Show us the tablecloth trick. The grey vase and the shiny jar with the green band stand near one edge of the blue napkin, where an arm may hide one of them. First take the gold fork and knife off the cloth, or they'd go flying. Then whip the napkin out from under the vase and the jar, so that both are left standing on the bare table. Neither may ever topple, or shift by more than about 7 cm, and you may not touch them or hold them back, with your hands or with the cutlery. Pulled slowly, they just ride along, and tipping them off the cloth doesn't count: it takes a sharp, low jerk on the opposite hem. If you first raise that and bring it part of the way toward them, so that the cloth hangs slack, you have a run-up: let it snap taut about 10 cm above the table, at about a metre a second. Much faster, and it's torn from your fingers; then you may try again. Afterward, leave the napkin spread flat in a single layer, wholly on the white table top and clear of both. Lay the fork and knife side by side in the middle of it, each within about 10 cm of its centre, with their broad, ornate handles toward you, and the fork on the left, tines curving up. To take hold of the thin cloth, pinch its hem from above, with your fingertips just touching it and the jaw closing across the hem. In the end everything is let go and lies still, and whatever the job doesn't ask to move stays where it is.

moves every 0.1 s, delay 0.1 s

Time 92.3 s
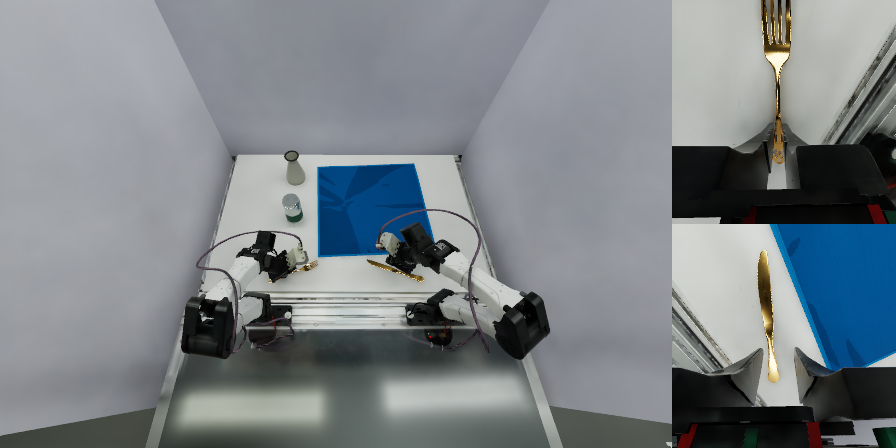C560 R557726340464589530538485591040 L452739334543589517537500407011

hold
hold
hold
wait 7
R498514499496500498494 L500496500507500499490
R497529497493499496494 L500493501514500498490
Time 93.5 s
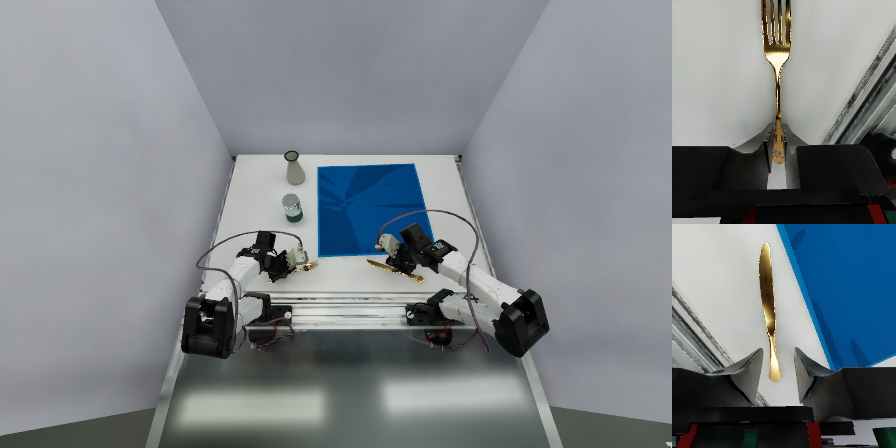C560 R558727340465590528538486591040 L452739334543589517537500407011

R497532497492499495500 L500493501515500498490
R497530499490499494500 L500491503519500497490
R496521505491500494500 L500490504520500497490
R494515508494500496500 L503479506523500497490
R493508509497500498500 L507465511525501497490
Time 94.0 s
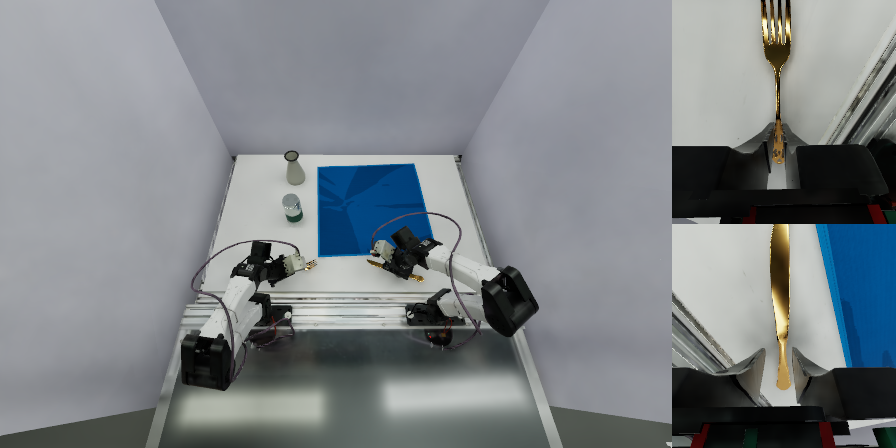C560 R559739336475596513536497593035 L452737333546582535538518409011

R491498512 L507467512519500498490
R492499511501500501500 L513474516510494499490
R493501510 L518475527506487499490
R493501510 L518474532507486499490
R494503509500500500500 L521472545508479497490
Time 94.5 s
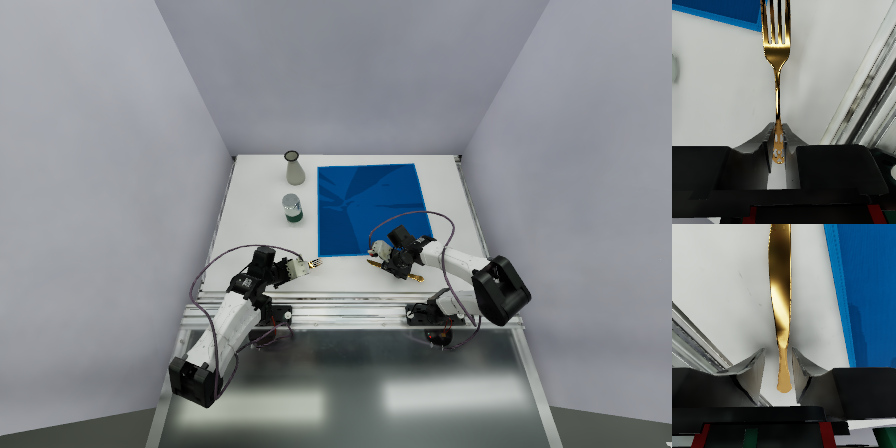C560 R559741336477597510536499593035 L459731333550576542534528410011

R494504509 L523472553509474495490
R494506509 L529472556509474494490
R494506508 L535472559509474493490
R494505507 L537470562510472492490
R494505508 L539469561511473491490
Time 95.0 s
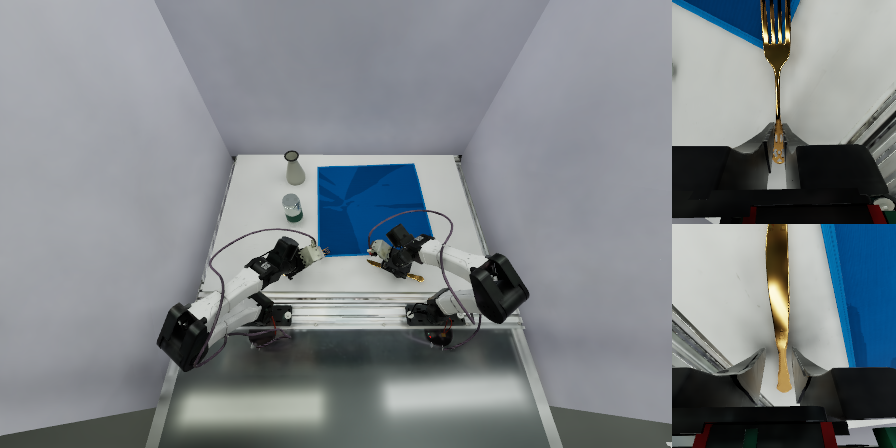C560 R559741336478597509537500593034 L467732342538581544550522416011

R494505508 L541469560510474490490
R494505508 L541470558510474490490
R494505508 L540471556509475490490
R494505507 L541474554508475491490
R494505508 L540476552507475491490
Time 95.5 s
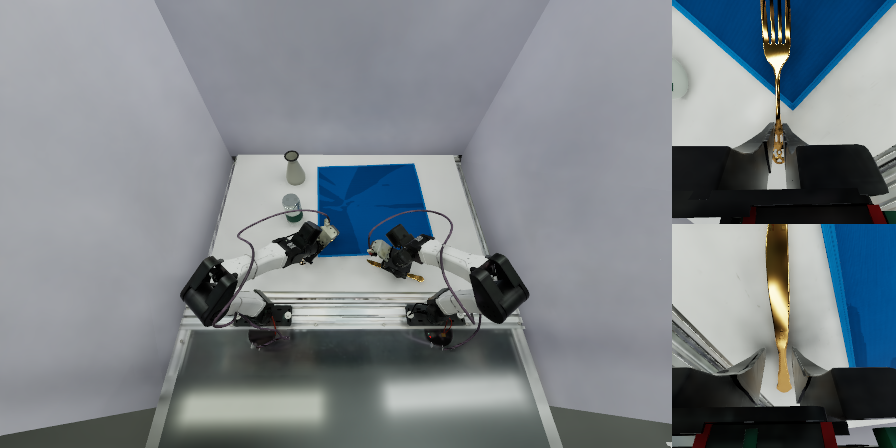C560 R559741336478597509537500593034 L480731355529583549569517430011

R494505508 L539477550507476492490
R494505508 L538478549506476492490
R494505508 L537480547505476493490
R494505508 L535482544504477495490
R494505508 L535483542503477496490
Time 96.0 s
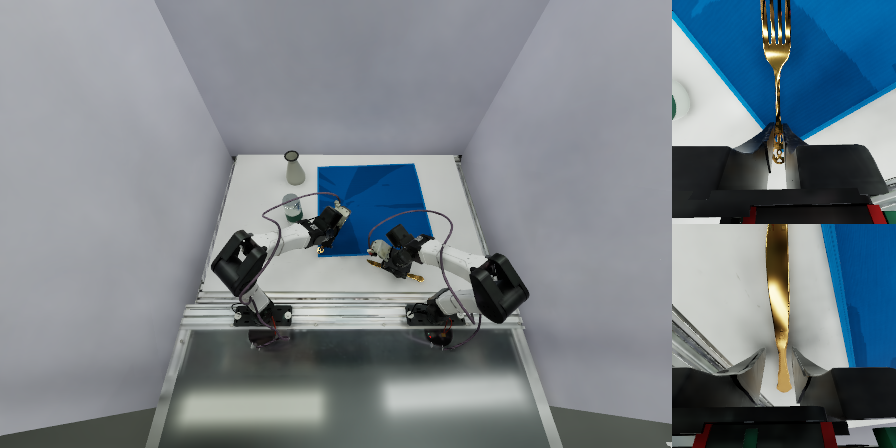C560 R559741336478597509537500593034 L494729369522583552585510448011

R494505508 L534484541502477496490
R494505508 L531484539502478496490
R494505507 L531486539502477497490
R494505507 L530487538501477497490
R494505508 L530487537501478498490
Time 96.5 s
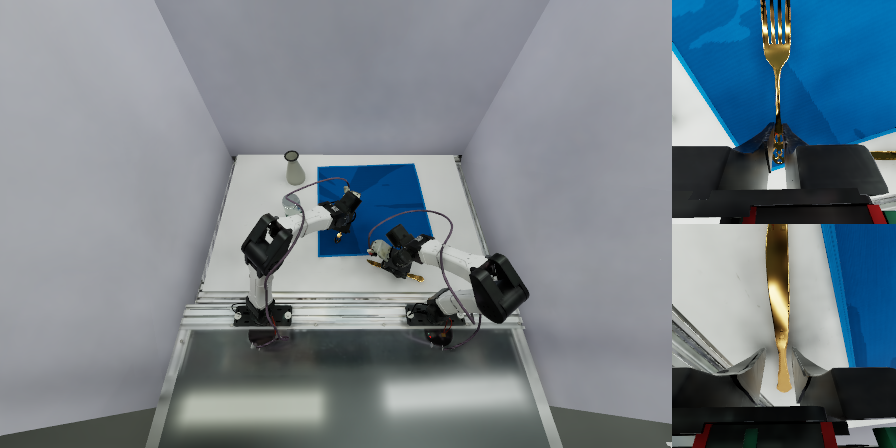C560 R559741336478597509537500593034 L508728381514585550595503467011

R494505508 L530487536501478498490
R494505508 L529487535500478499490
R494505508 L527488534500478499490
R494505508 L523493530501481500490
R494505508 L515498523501483502490
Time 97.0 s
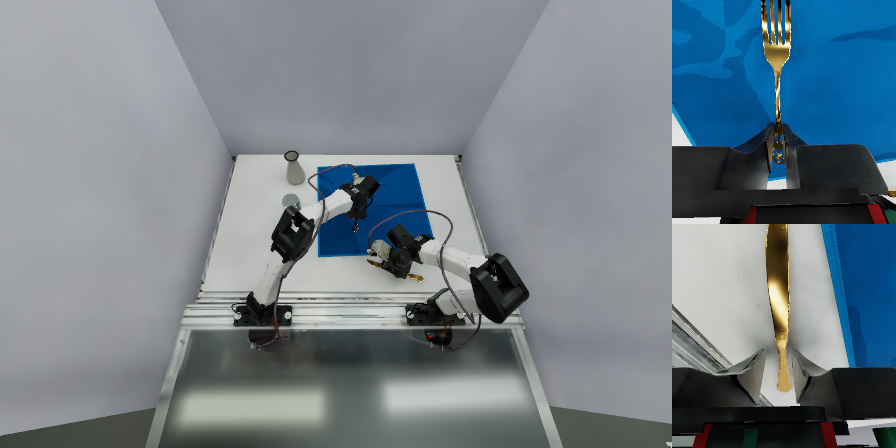C560 R559741336478597509537500593034 L523728395508588547599496489011

R494505508 L510499518501486503490
R494505508 L506497515502489503490
R494505508 L502497512504492504490
R494505508 L499497510505494504490
R494505508 L500497511506496504490
